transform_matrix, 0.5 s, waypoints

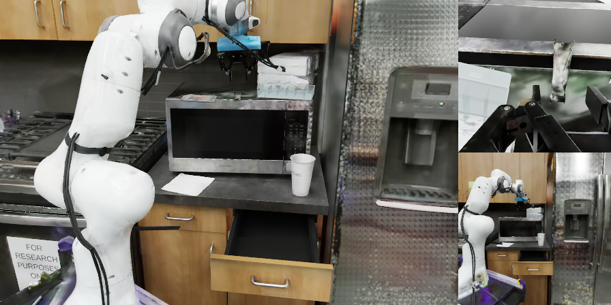R 739 171 390, 30 13 -94, -54 84 -5, 53. Camera -383 -598 608, 76 55 -35, 59 -81 0
matrix: -0.784 -0.544 0.300 0.739 -0.530 0.838 0.133 0.171 -0.324 -0.054 -0.945 0.390; gripper: 0.053

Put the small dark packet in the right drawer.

matrix: -0.766 -0.579 0.280 0.760 -0.545 0.815 0.196 0.190 -0.342 -0.002 -0.940 0.383; gripper: 0.052
